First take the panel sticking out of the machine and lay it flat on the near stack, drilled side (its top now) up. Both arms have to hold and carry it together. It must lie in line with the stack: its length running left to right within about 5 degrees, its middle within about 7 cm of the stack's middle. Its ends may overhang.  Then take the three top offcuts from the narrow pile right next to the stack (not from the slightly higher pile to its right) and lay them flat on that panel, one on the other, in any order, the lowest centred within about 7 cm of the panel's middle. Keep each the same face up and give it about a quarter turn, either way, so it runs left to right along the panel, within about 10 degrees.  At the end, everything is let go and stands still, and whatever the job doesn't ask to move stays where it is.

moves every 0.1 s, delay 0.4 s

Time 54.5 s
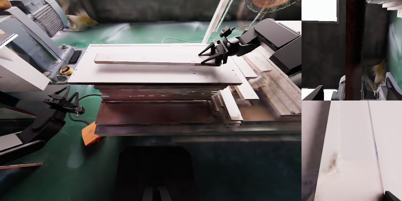C559 R565575357411545503504500600058e617530291 L409586321515499599500600501052e370532237

R498503503499500499490
R501504505
R501506504
R498505503
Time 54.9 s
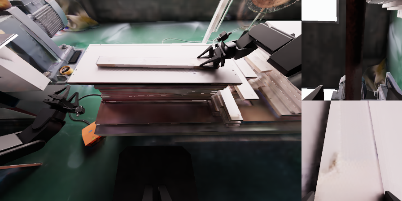C559 R564579357411545504504500600058e616530292 L409586321515499599500600501052e370532237

R498505503e495495505
R499505503500501498524e495494505
R499504502499500499524
R502506502498501498522
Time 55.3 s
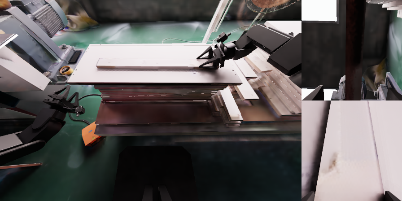C559 R564579357411545503503500600058e615528293 L409586321515499599500600501052e370532237

R504507502499501496505
R500502502
R500503501
R500503501
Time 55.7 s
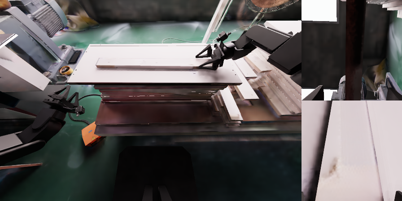C559 R564579358410543504503499600078e615527293 L409586321515499599500600501052e370532237

R499502501
R499502500
hold
hold
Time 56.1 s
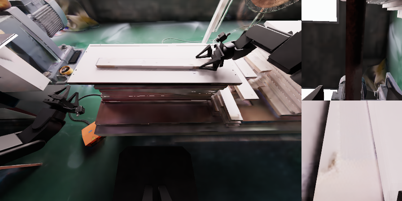C559 R564579358411544504504499600081e615526293 L409586321515499599500600501052e370532237

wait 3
R504485498
R509470497
R519470488501505501500
R530474481503510501500
R539489469502510500500e549488451
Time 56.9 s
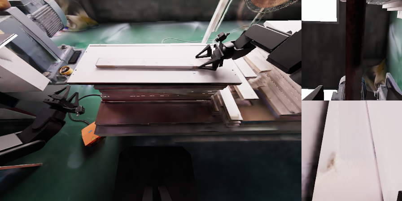C559 R564579358411546504504500600081e615526293 L409586321515499599500600501052e370532237

R534505460498509500500e542488453
R525505458498507499500
R522498461499507501500
R514498472499504501500
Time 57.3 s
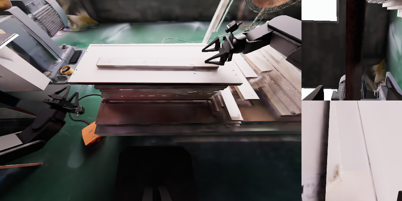C559 R571570354412544515516498599081e626523283 L409586322516499599500600501052e370532237

R516500472499504500500
R518498471500507501500
R526498461499509501500
R521499472498506500500
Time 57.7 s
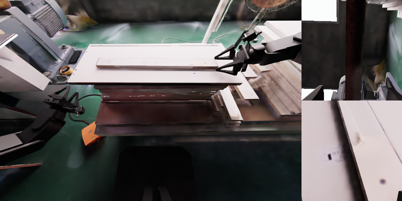C559 R579571344414546523525499597081e637520269 L409586322516499599500600501052e370532237

R516498472499505500500
R516496472500508501500
R525497461499509501500
R520497473499506501500
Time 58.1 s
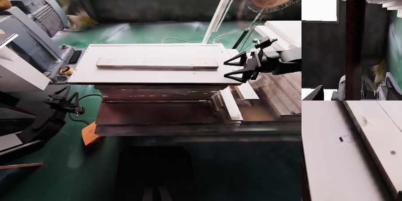C559 R587572335417546532535499594081e643517256 L409586322516499599500600501052e370532237

R514499474499506501500
R515499471500508501500
R523501459498509500500
R518499472498506500500
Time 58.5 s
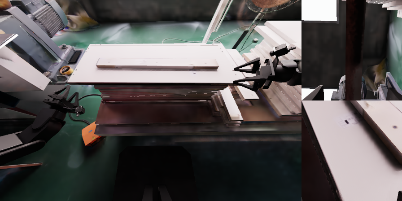C559 R595572324422547541546499589081e647513242 L409586322516499599500600501052e370532237

R512501474499506500500
R512504472500509501500
R516507463497509500500
R517510464497511499500
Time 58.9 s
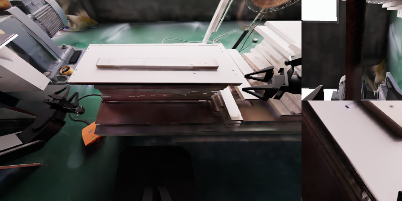C559 R601573316426547548554499584081e649508233 L409586322516499599500600501052e370532237

R513512467499513500500
R505509472498507501500
R503509475498507501500
R505509480500512500500
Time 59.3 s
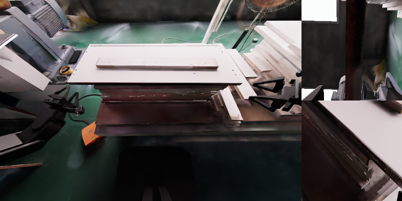C559 R606576308433547557564499577081e649503225 L409586322516499599500600501052e370532237

R504514471497514500500
R502514471497514501500
R499510478498514502500e499492502
R498510480498514502500e499494504
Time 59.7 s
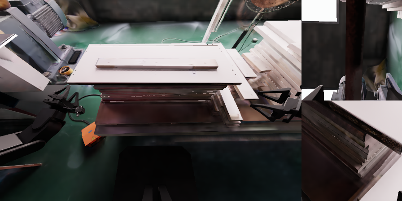C559 R610581301442546567575498566081e648500222 L409586322515499599500600501052e370532237

R498509481498513501500
R498503487500513501500
R497506485499513502500
R496508485498514502500
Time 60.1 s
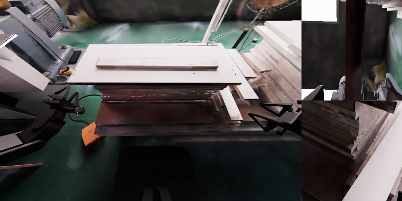C559 R612589293457549576587499549081e648498221 L409586322515499599500600501052e370532237

R494509487498514502500
R489508488499512504500
R489504491499506504500
R492504491498506502500
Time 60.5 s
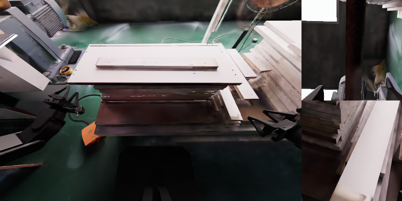C559 R616593289479549585597497526081e648500224 L409586322515499599500600501052e370532237

R498503493499509501500
R492505491499507503500
R491503494499504503500
R495503494499505502500
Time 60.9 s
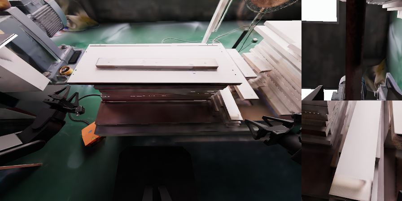C559 R615596286489548587599498514081e649503226 L409586322515499599500600501052e370532237

R498502494499508501500
R494505492499507502500
R492501495500504503500
R494501496
